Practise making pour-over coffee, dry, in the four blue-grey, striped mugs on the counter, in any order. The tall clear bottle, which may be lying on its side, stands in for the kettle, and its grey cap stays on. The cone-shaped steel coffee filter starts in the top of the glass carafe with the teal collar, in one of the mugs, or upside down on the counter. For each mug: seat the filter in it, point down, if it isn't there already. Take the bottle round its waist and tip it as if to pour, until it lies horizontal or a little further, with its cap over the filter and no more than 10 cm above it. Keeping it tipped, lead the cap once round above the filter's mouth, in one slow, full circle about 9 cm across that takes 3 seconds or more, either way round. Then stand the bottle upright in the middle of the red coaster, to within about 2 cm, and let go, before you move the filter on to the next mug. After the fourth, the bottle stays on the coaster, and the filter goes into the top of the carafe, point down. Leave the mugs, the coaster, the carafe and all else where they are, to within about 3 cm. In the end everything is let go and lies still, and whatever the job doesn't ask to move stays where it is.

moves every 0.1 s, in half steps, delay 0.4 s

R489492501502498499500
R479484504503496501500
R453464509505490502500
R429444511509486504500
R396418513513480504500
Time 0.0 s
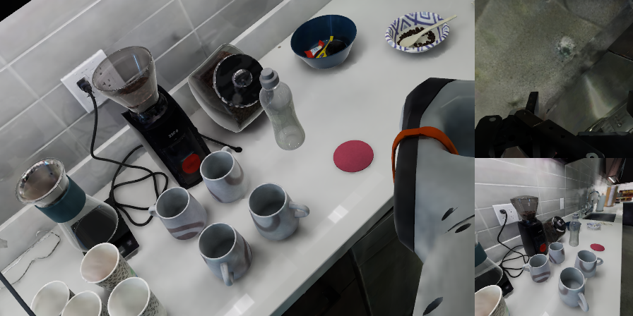C548 R553672332505600493402506516088e497570235

R378400513517476507500
R365390513519472506500
R361388510520470508500
R363388509520470508500
R364388511519468506500
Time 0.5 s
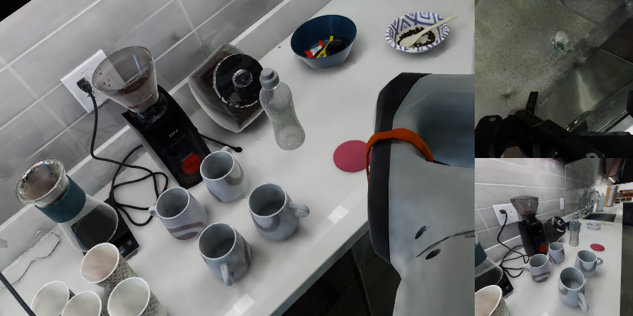C548 R543665336504600497401505510088e496571230

R367390512517468507500
R366390515517468507500
R367390517517468507500
R370392517515468508500
R370392517515468508500
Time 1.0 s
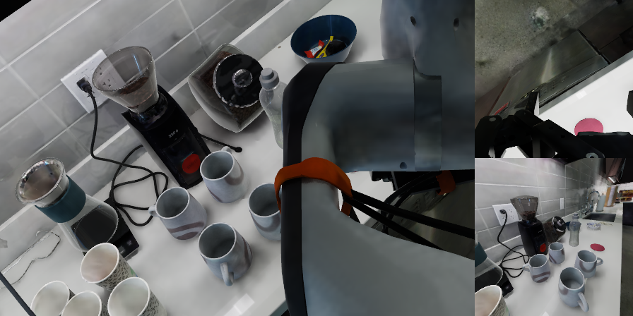C548 R518646340501600510400501493088e493575216

R370392517515468508500
R370392517514470506500
R370392517514470506500
R383404517512472505500
R395414518510474506500
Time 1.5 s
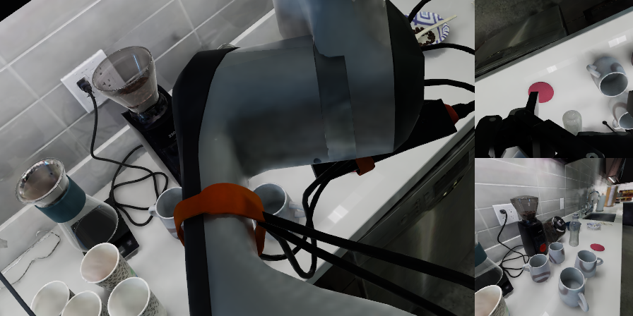C548 R492626344494597522403500475088e495577210

R421436518505480504500
R440452515502484504500
R465470511499490503500
R479482506498492501500
R488490504496494502500
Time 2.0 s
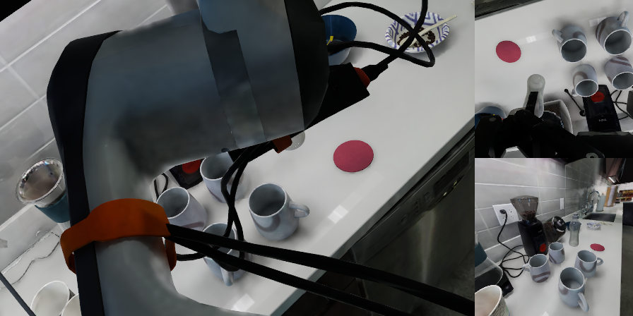C548 R470609347488594531408501460088e497577211

R491492500496494502500
R493492499496494502500
R492492497498494501500
R493492499
R496494500
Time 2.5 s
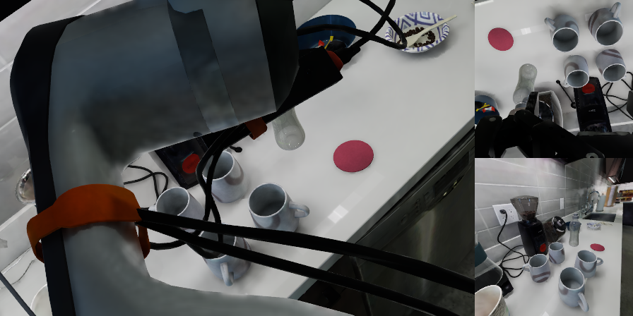C548 R465605348486594532410501457088e497576214

hold
hold
hold
hold
hold
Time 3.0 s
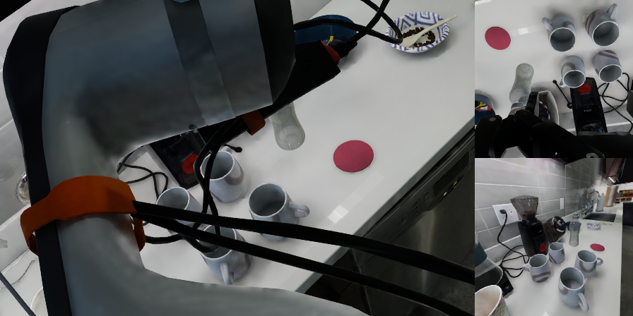C548 R464604348485594531411501454088e497575215

hold
R487506502500492500500
R476512506499484498500
R443526516500462491500
R418538524500444487500
R384552537503422483460
R362562551503408480460
R349568557508398480460
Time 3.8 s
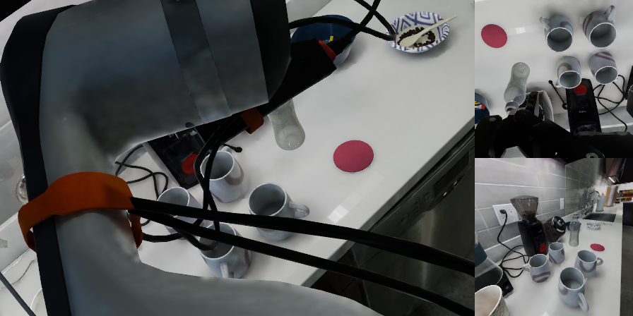C548 R462605348484594529414501449088e498575217

R345570562511394481462
R346568563516392483472
R347566565522392486481
R349564564529394492491
R349562562533396494500
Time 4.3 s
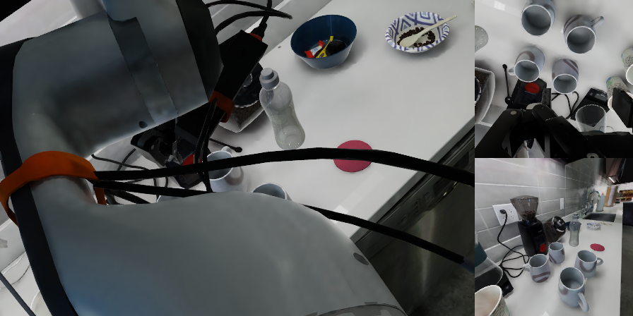C548 R439615352480596519453508412060e499571229

R352560558540398500500
R353558555543400505500
R357556553548404511500
R359554550551408516500
R375548546550420519500
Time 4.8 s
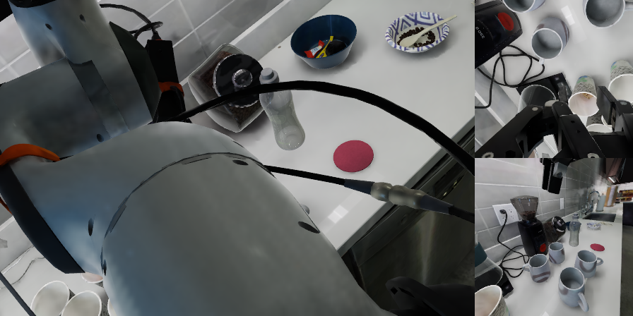C548 R410629361474595517522523405036e493569249

R391544538548432518500
R422532529539450514500
R446522521531464511500
R471508513522480507500
R486496507514490506500
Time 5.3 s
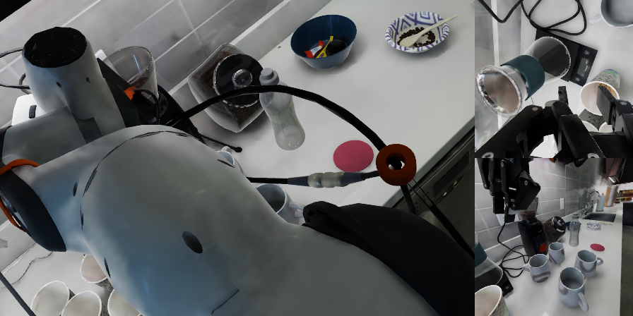C548 R383641369454586521567549444036e486571262

R494490505509496504500
R497490504506500504500
R499490503506502504500
R499490503506502504500
R500494500
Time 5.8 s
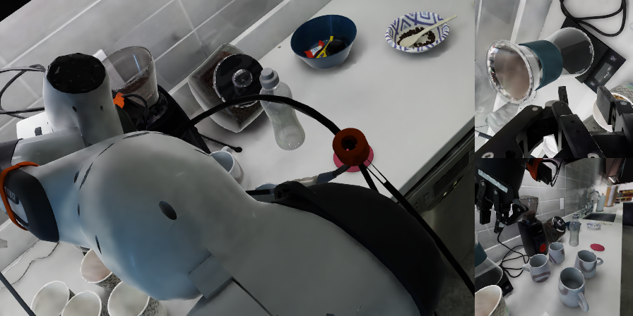C548 R374645372446581522573559466036e482573267

R504498498
R507502496
R507502496
R507502496
R506498495
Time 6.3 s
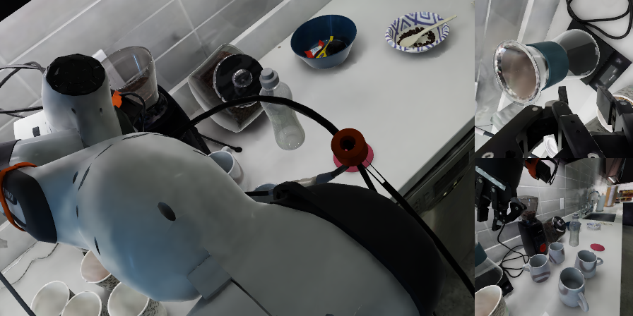C548 R373644373444579524573561468036e482573267

R505498497
R504498498
hold
hold
hold
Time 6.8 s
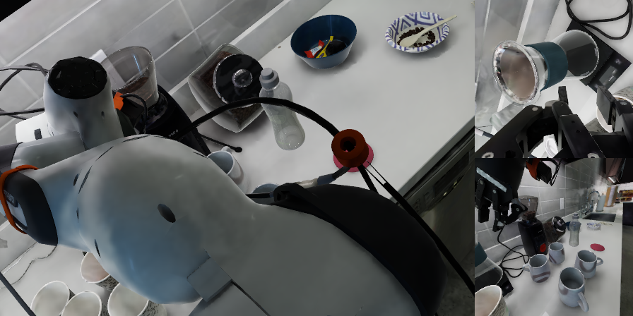C548 R373644373444579525572561468036e482573267

hold
hold
hold
hold
R492502502
R485504506498500496500
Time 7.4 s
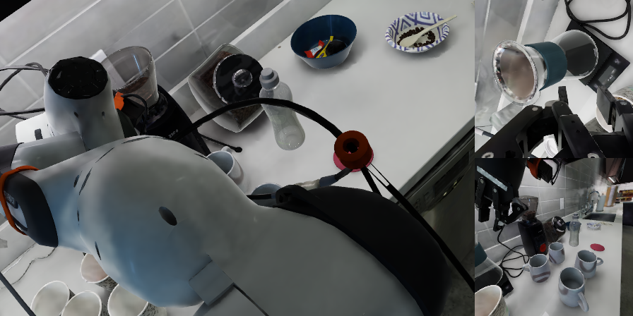C548 R374644372444579525572561468036e482572266

R469506509497500495500
R455510517496500493500
R432514526493502490500
R417518531491502487500
R406522537490502485500
R404526540490502485500
R409532542490504485500
R419536544491504482500
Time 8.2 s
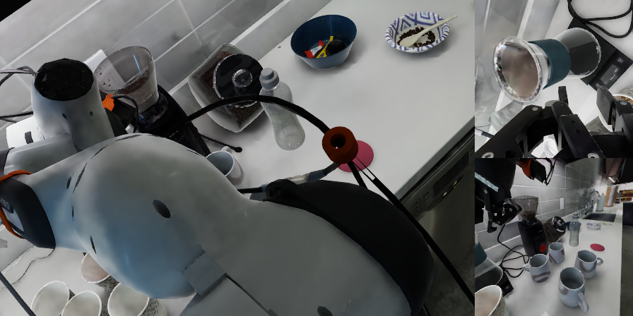C548 R369645372446581524574559468036e480574269

R432542544493504481500
R442544541493504481500
R454546537494506485500
R461544534495506487500
R470540529499506489500
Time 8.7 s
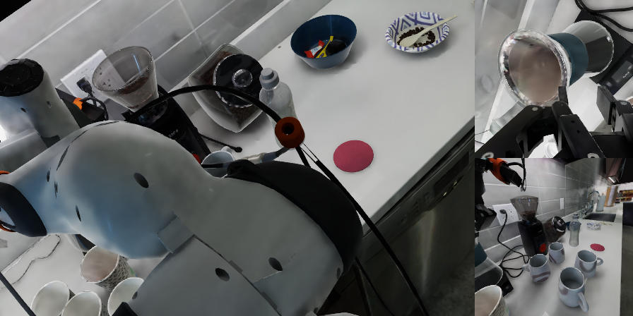C548 R355649375453586519579551466036e471581280

R475534526500506491500
R481526521501506493500
R487520518501504493500
R490514516501504493500
R493510513503504492500
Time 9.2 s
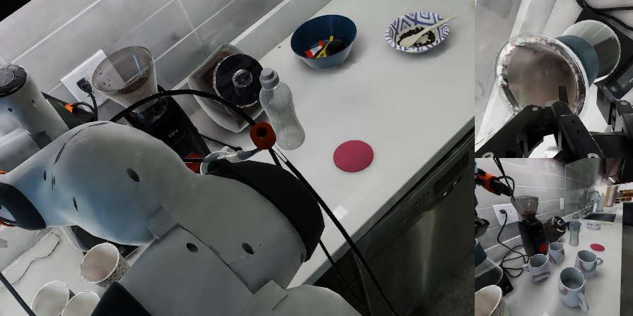C548 R349657379458589516582545465036e464588288

R495508512503504492500
R495508512503504492500
R497510511501506493464
R497510511501506493464
R496510509502504495468
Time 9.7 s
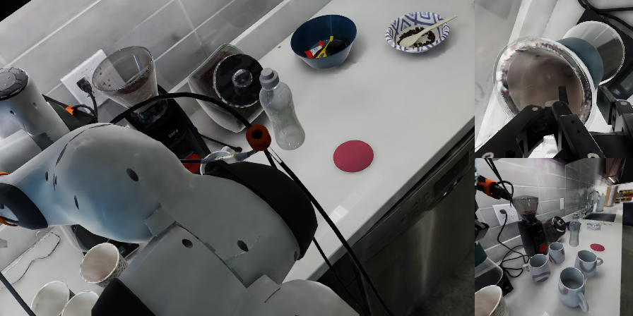C548 R347659380458589516582545465036e462590289

R495506507501502497477
R496504505502502499485
R499504503500502500486
R501504502500500500486
hold
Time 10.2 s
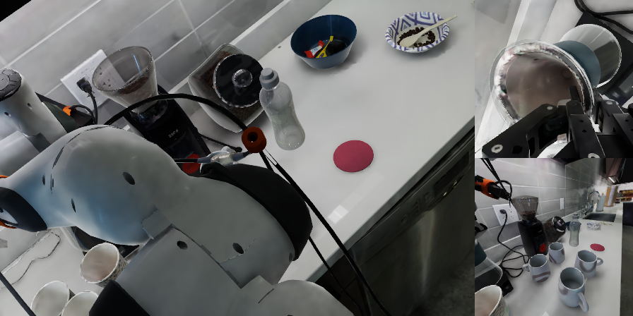C548 R347659381460590517583543464015e461591289

R502504499
R502504499
R502504499
R504500498
R505498497
R509492495
R515484494
R520476492
R526466489
R531458486502500504490
R534450483504500507490
R534444478506498515490
R530442476510498524490
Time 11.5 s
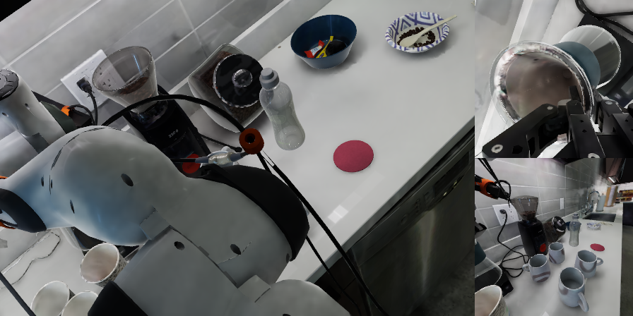C548 R346659381461590518582543463015e461591290

R530434471513498534490
R532428470517498541490
R544418464519498542490
R558416459519498537490
R578426451517498529490
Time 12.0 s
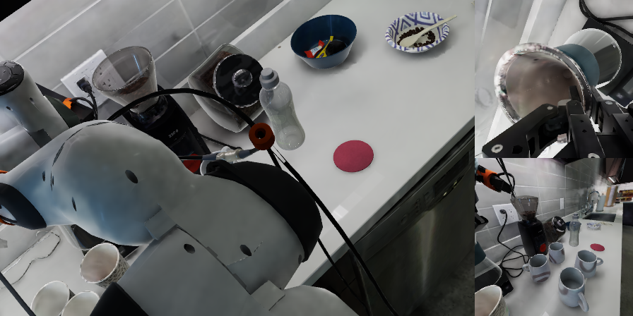C548 R349653382455587521579549464015e465587287

R586440449515500521490
R585456452512500514490
R580472454510500506490
R569482460508502503490
R560486464507502501490
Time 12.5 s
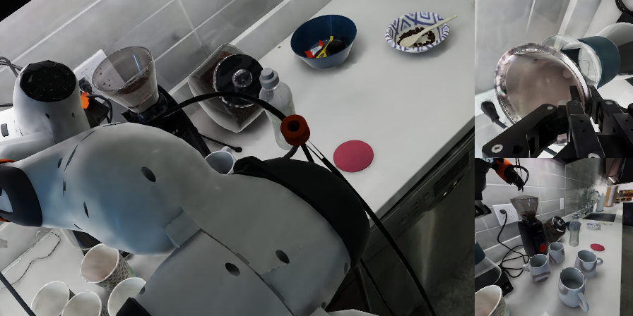C548 R353640380435571527564570469015e474579279

R552488469507502501490
R544488473507502501490
R538490478505502502490
R536490479505500502490
R536490479505500502490
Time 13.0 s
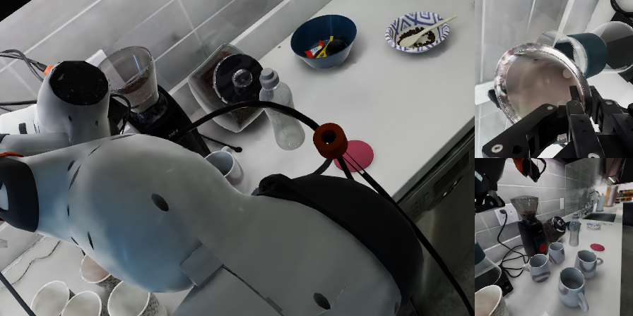C548 R363636375432568528561574471015e480574270

R536490479
R535490480
R530490480
R525490483
R521492485
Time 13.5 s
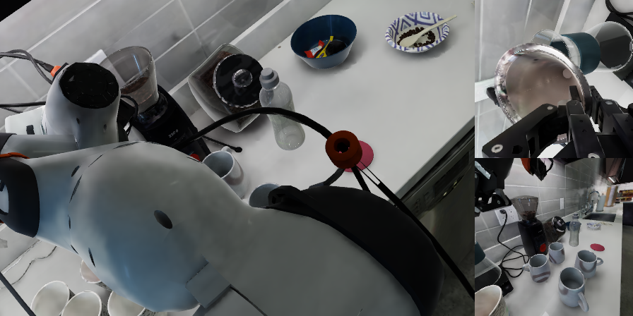C548 R366636373432567529561574472015e482572266

R520492485
R520492485
R520492485
R516492487
R511494490
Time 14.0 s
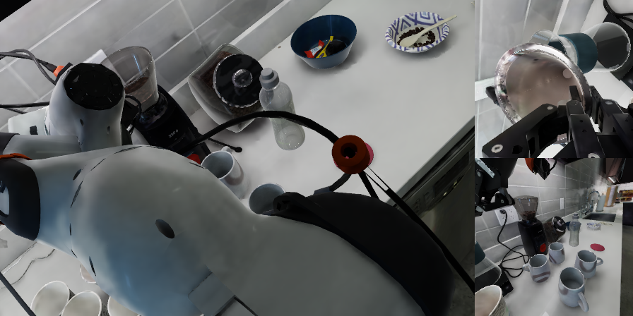C548 R368635372432567529561574472015e483572264

R506496495
hold
hold
R497502504
R496502505
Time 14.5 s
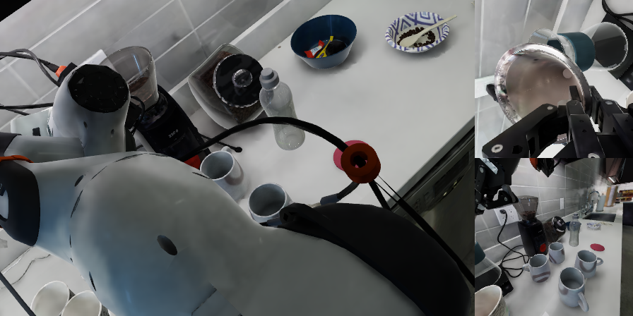C548 R370634370432566530561575473015e484571261

R496500505
R496500505
R496500505
R496500505
R496500505
R496500505
R496500505
R496500505
R496498505
R495496503
R496496502
hold
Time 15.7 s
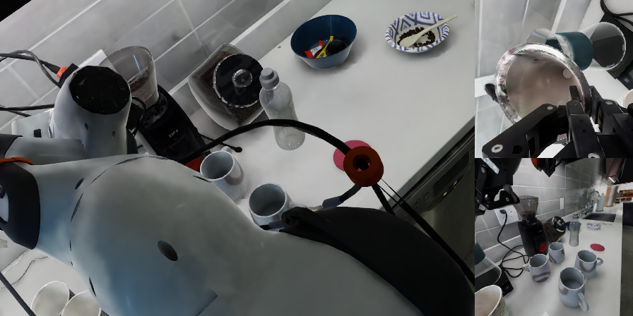C548 R371635370432567530561575473015e484571261

hold
hold
hold
R512512501498504496490
R521522502497506495490
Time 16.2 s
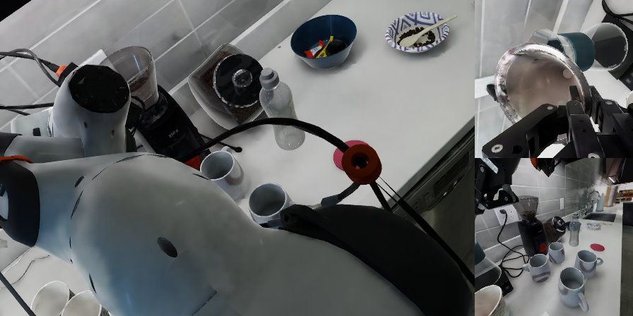C548 R370634371431566530561575473015e484571261

R550546506492514488490
R579568509488522481490
R609594511484532472490
R632610511479538468490
R639612507479540468490
R641608504479540468490
R623594498482534473490
R605582494485530476490
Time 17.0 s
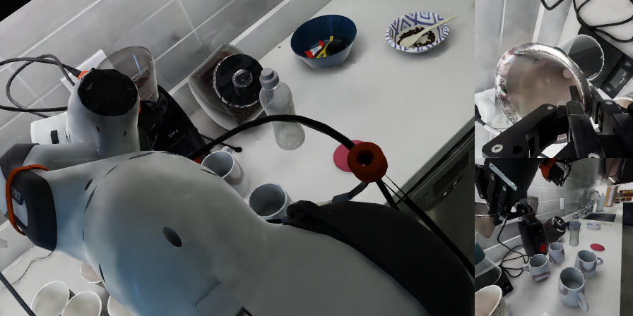C548 R379644374440574532564568463015e485571262

R575564488489522483490
R554554488491516487490
R535550489494510492490
R525554492497508495490
R521566494498506496490
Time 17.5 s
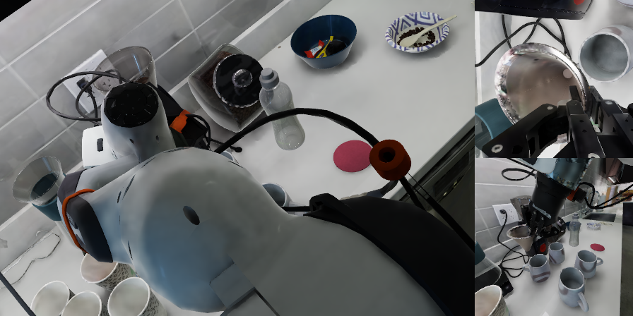C548 R399663377460585534564552444014e486571263

R518578495500506496490
R515588494500504496490
R513592495
R511582495
R510572493
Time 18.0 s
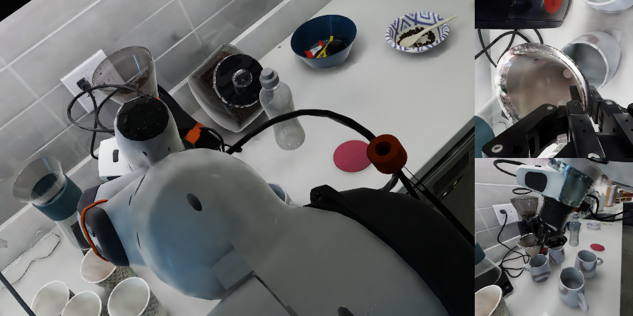C548 R403672376464587533564549440014e486572266

R508550494
R510534493
R510518493
R510510493
R511508490
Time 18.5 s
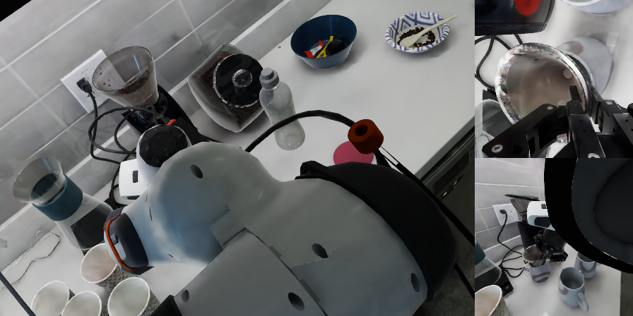C548 R404687376465588533564548440014e484575274

R511508490
R511508490
R511508490
R511508490
R511508490
R511508490
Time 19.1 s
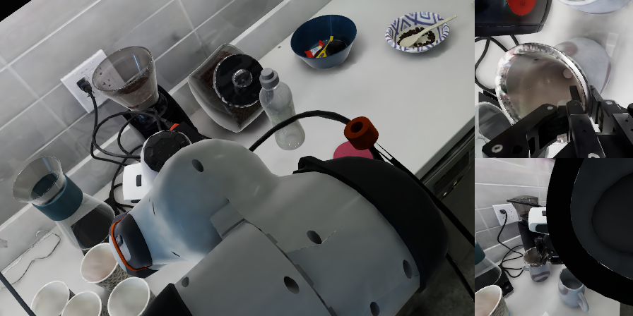C548 R403689376464587533564548440014e483575276

R511508490
R511508490497502499522
R511508490497502499522
R509508491497502499522
R509506491497502499519
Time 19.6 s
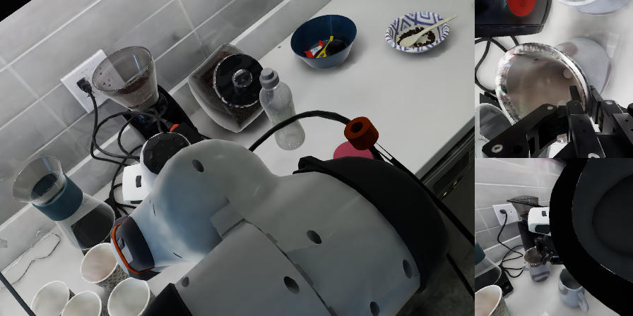C548 R403689377465587534563549440014e483575276

R503498496500500500510
R496490502
R496488502
R496488502
R496492502
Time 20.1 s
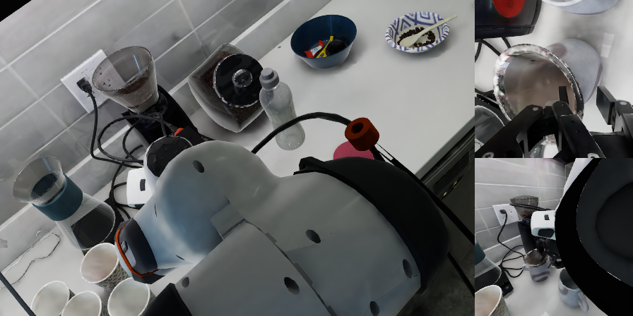C548 R405692375466588533563547439036e483575276

R496494502
hold
hold
R503492496
R506484495
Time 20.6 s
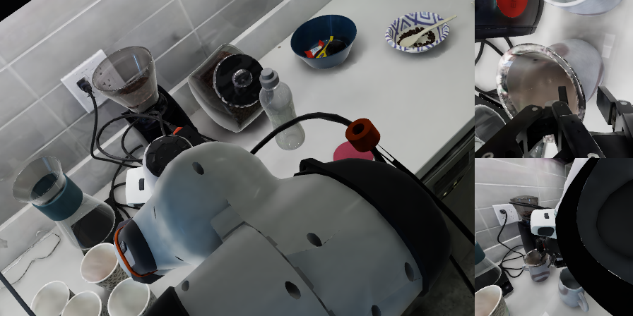C548 R405690375466588533563548439036e484575276

R519468488497502499500
R533454481497502499500
R566448475491512500500
R595448471486520503500
R632462477479534504540
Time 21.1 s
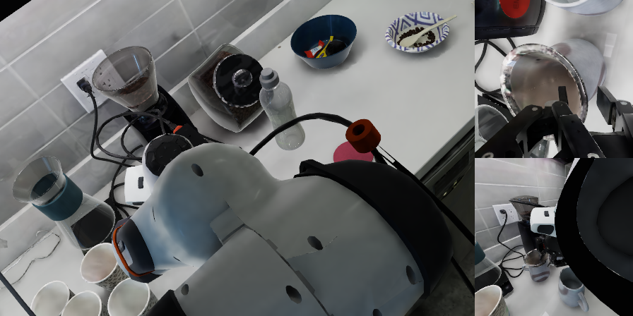C548 R405689375465587534562549438036e484574274

R657476482474544507540
R671490496471554510540
R676500506469562514539
R668504524468570521530
R660506539469572527520
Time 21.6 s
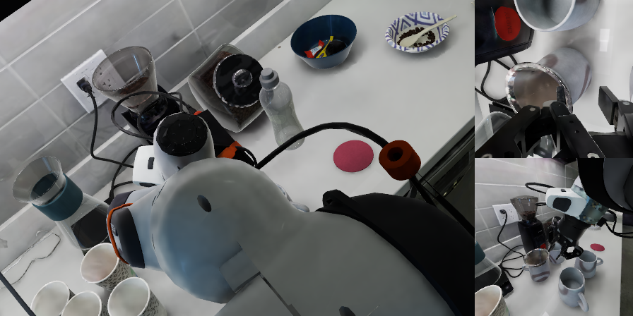C548 R417680374466588532550546427044e488571264

R643506564474574536511
R628504583477572543500
R604504606483568554500
R589506625486564561500
R571512639491554565500
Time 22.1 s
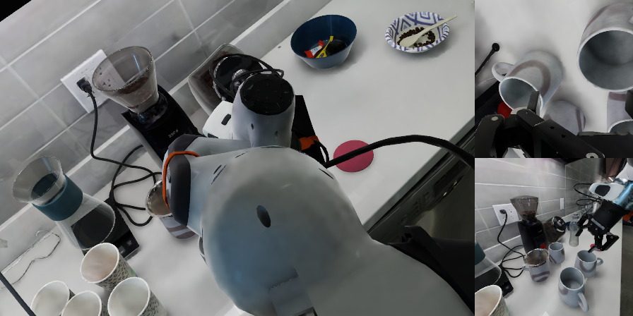C548 R449679379467589530509535407087e493570258

R561514649494546568500
R549516639499536564500
R542516629501530558500
R530514602502520544500
R522512578503512532500
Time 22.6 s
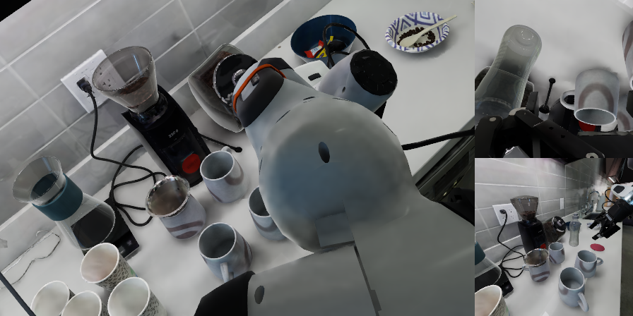C548 R468677396451577542455519413088e496571267

R513510552503506519500
R507508532503500510500
R504506521
R505506513
R505508511
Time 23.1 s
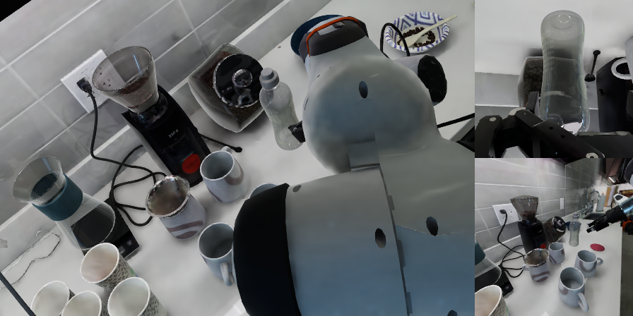C548 R475678414438559553436501423088e500577282

R505510511
R506510508
R505508506
R503506505
hold
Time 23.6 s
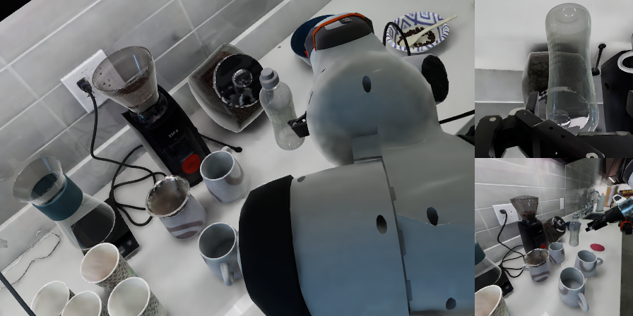C548 R475678416437556553435500424088e501578284

hold
R496498497
R498498496
hold
R503498496
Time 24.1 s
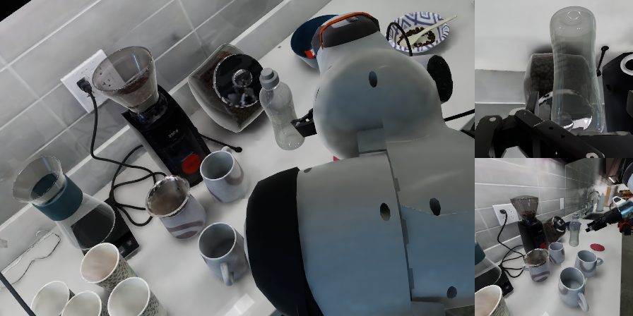C548 R476679417436556553436500423088e502579286

R503498496
R503498496
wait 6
R500502496
R500502496
R500502496
R500502496
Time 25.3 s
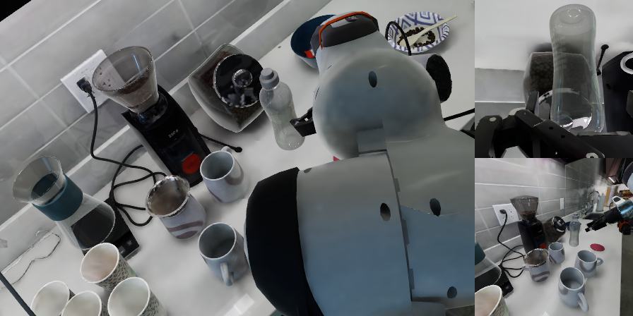C548 R476679417436556553436500423088e502579286

R496506500
R491508505
R480516515
R472526524
R460538536
R452548551
R461540551
R461540556
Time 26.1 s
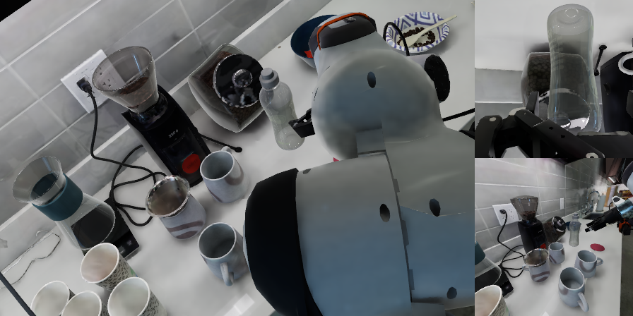C548 R474679417436556552437500422088e502579286

R466536556501506502500
R468534557504506503500
R474528549504506503500
R476526546
R479524542
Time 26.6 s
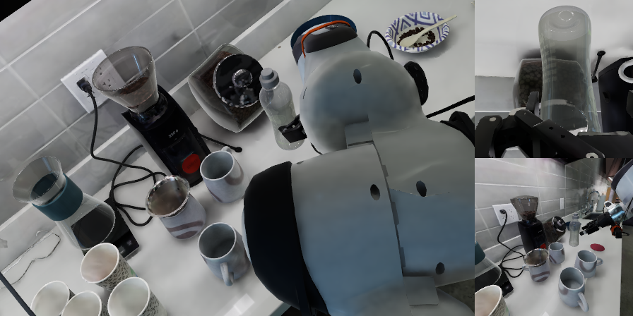C548 R468685420436557551438499422088e501582291

R481522541
R482520539
R483520538
R482520536
R481522537
